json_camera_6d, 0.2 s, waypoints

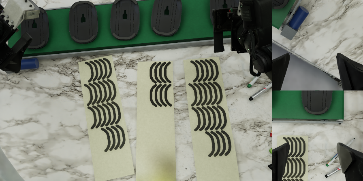R 247 -137 793, 1 -47 88, 99 -11 -7, 87. L -322 -89 821, 28 22 93, 66 66 -35, 87. Camera 852, -9 -38 -92
{"right": {"position": [0.247, -0.137, 0.793], "rotation": [-0.127, -0.876, -0.466, 0.992, -0.106, -0.072], "gripper": 0.087}, "left": {"position": [-0.322, -0.089, 0.821], "rotation": [0.693, -0.720, -0.038, 0.664, 0.658, -0.354], "gripper": 0.087}}

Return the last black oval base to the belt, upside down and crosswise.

{"right": {"position": [0.245, -0.115, 0.774], "rotation": [-0.113, -0.878, -0.465, 0.993, -0.091, -0.069], "gripper": 0.087}, "left": {"position": [-0.322, -0.089, 0.821], "rotation": [0.693, -0.720, -0.038, 0.665, 0.659, -0.352], "gripper": 0.087}}
